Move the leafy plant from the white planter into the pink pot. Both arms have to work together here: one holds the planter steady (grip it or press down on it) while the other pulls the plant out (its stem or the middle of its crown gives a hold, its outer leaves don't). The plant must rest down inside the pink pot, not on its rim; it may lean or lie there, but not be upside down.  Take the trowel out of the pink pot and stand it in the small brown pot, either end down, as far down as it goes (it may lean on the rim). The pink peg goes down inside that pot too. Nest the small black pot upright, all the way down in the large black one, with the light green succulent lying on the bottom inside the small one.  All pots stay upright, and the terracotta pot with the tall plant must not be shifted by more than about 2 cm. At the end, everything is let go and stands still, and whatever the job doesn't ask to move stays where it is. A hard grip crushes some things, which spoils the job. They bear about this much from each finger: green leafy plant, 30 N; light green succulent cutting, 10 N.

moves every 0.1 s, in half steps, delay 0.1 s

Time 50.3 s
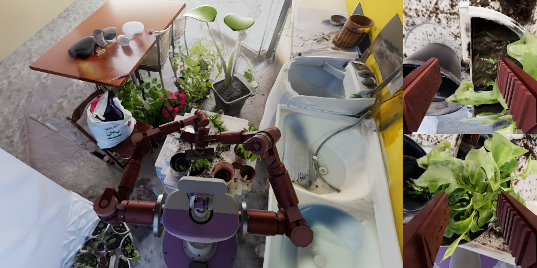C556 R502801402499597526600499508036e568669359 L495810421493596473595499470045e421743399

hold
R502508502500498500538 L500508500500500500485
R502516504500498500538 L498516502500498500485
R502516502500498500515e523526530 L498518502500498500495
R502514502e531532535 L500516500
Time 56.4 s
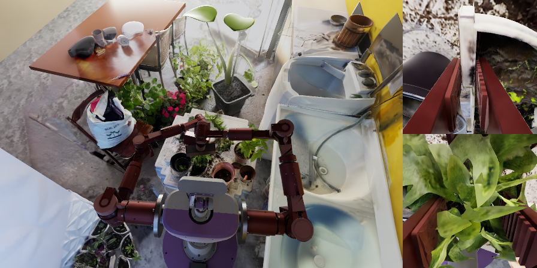C556 R504790403499597526600499510040e596690376 L495821421493596473596499471011e422748398

R524500494496500498500e522500502
R582502477484500497500e574498499
R638502452474502496500e628496491
R662500429470502497500e651498477
R644498423470500499500e640500468
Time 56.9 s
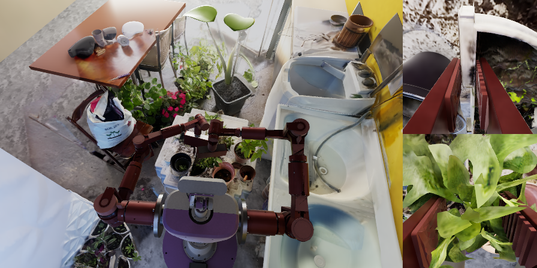C556 R532790391501600506599498511040e613690374 L495821421493596473596499471011e422748398

R591498444480502502500e592502474
R534498479492502501500e537502489
R506498497
hold
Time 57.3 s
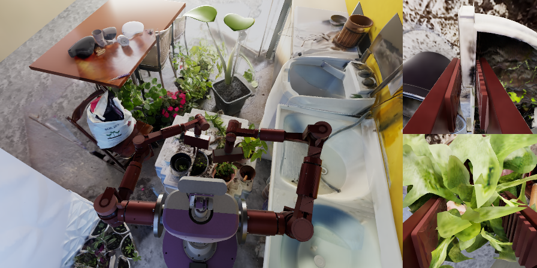C556 R540790386501600500600499510040e625690371 L495821421493596473596499471011e422748398

hold
hold
R500512500 L500498498500500500516
R500524500 L500496500500500500516
R500518500 L500498500500500502505
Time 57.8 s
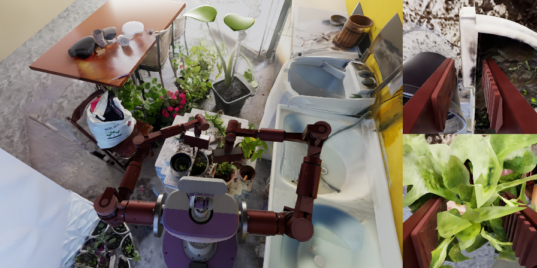C556 R540792386501600500599499510040e625691371 L495821421493596473596499471027e422748398

R500518500 L500498498
R500526500 L500496500
R500518500 L500496500
R500516500 L500486500
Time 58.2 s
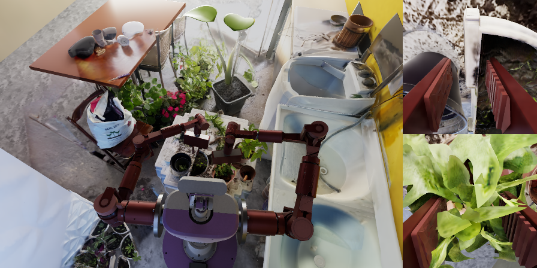C556 R540797386501600500599499510040e624693373 L495820422492596473596500472027e422747398

R500524500 L500474500
R500520500 L500480500
R502514500 L500480498
R500514500 L500474498
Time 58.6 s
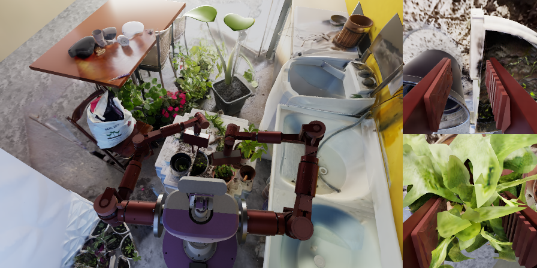C556 R540800386501600500599499510040e624694373 L494816422492596473596500472027e422745399

R500516500 L500474500
R500514500 L500478500
R500512500 L500480500
R500512500 L500480500
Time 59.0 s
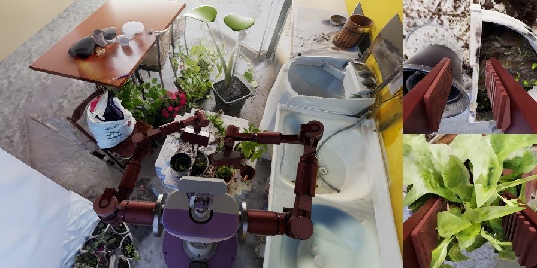C556 R540803386501600500599499510040e624696374 L494811422492596473596500472027e421743399

R500512500 L500482500
R500510498 L500484500
R500508500 L500484498
R500508500 L500486498
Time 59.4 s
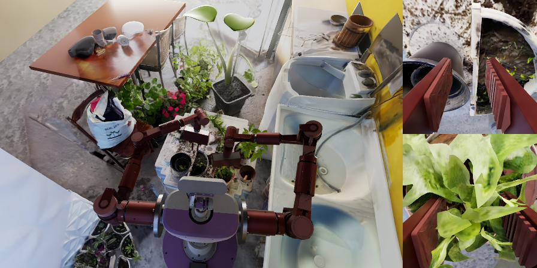C556 R540805386501600499599499510040e623697375 L494808422492596473596500472027e421741399

R500506500 L500490500
R500506500 L500490500
R500506500 L500490498
R500506500 L500490500
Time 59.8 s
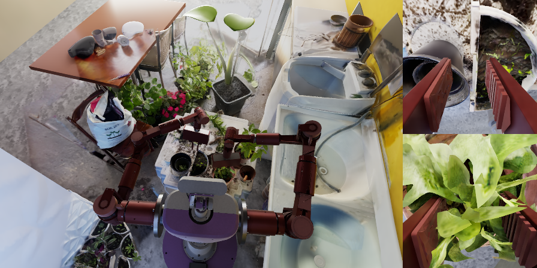C556 R540807386501600499599499510040e623698375 L494806422492596473596500472027e421740399

R500504500 L500492500
R500504500 L500492498
R500504500 L500492498
R500504500 L500494500
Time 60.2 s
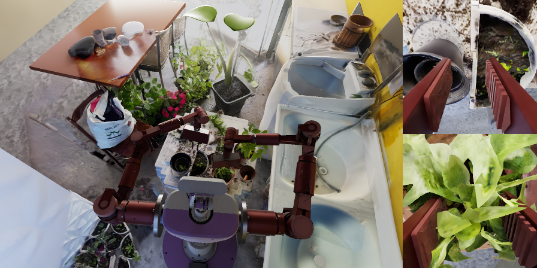C556 R540807386501600499599499510040e623698375 L494804422492596473596500472027e421740399

L500494500
R500504500 L500494500
L500494498
R500502500 L500494498
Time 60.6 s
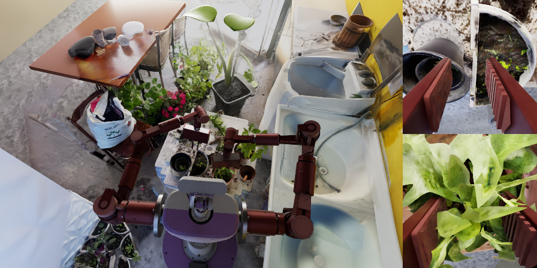C556 R540808386501600499599499510040e623698375 L494803422492596473596500472027e421739400

R500504500 L500494500
L500496500
R500502500 L500496500
R500502500 L500494498
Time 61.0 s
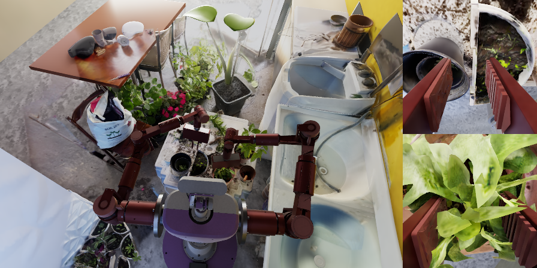C556 R540809386501600499599499510040e623699375 L494802422492596473596500472027e422738400

R500504500 L500494498
L500494500
L500496500
hold
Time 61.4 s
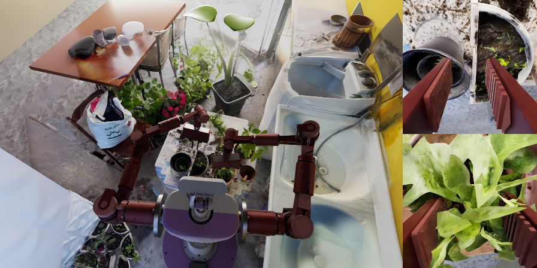C556 R540809386501600499599499510040e623699376 L494802422492596473596500472027e422738400

hold
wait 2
R500502500500500500521
R500500500500500500521
R500500500500500500505
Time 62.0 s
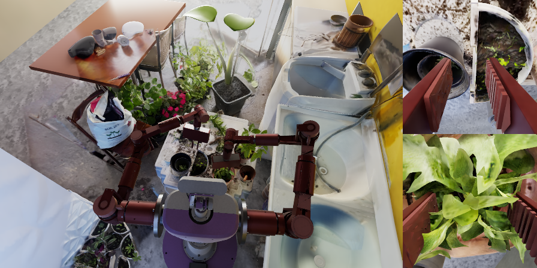C556 R540809386501600499599499510060e623699376 L494801422492596473596500472027e422738400

hold
hold
hold
R500488500
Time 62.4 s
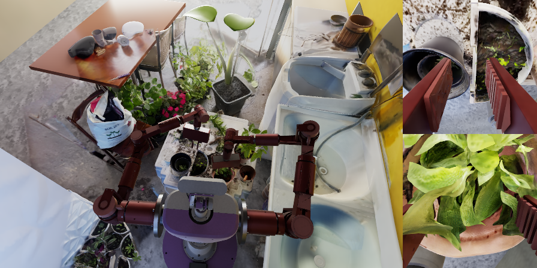C556 R540809386501600499599499510060e623698375 L494801422492596473596500472027e422738400

R500476500
R502474502
R498474500
R500474500
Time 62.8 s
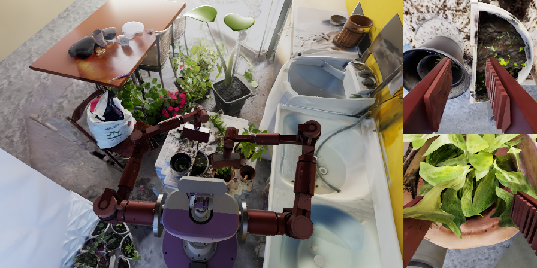C556 R540805386501600499600499510060e623697375 L494801422492596473596500472027e422738400

R500474500
R500472502
R500474500
R500476500
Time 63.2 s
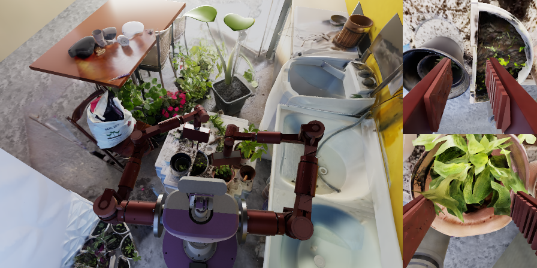C556 R540799386501600499600499510060e624694373 L494801422492596473596500472027e422738400

R500474500
R500472500
R500476502
R500476500
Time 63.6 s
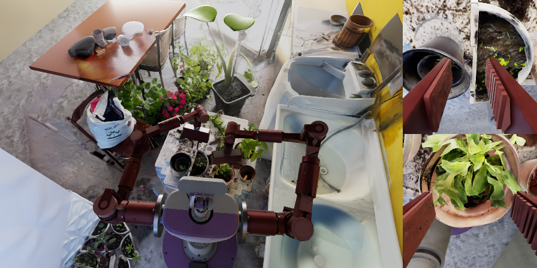C556 R540793386501600499599499510060e624691372 L494801422492596473596500472027e422738400

R500472500
R500472500
R500476500
R500488500
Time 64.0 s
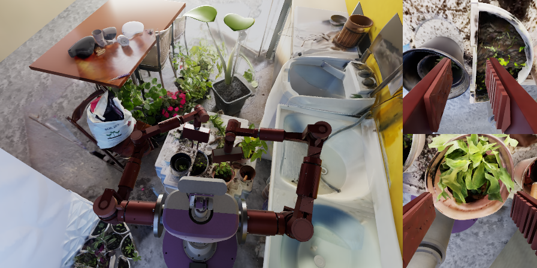C556 R540788386501600499599499510060e625689371 L494801422492596473596500472027e422738400

hold
hold
hold
hold
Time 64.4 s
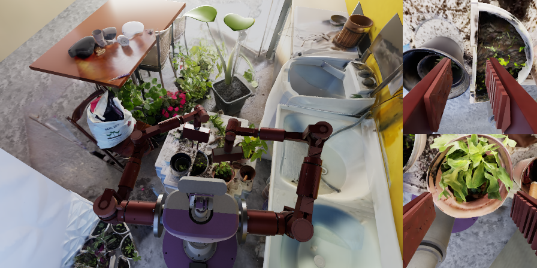C556 R540788386501600499599499510060e625688370 L494801422492596473596500472027e422738400

hold
hold
hold
hold
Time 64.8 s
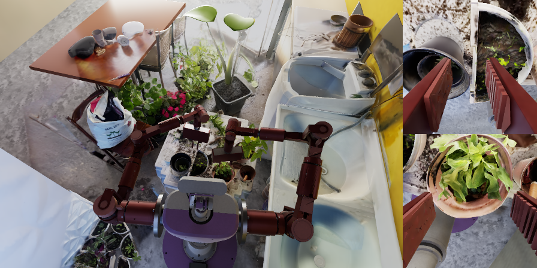C556 R540788386501600499599499510060e625688370 L494801422492596473596500472027e422738400

hold
hold
hold
hold
